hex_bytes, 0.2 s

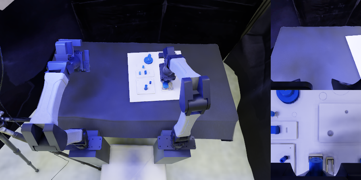R 184 857 511, -1 95 30, 100 -1 6, 28. L -277 690 500, 0 67 74, 100 2 -1, 73. Camera 917, 0 88 47, 100 0 0

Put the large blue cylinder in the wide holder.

7E58038387FD7CE7FFFFF80080080080080080001E
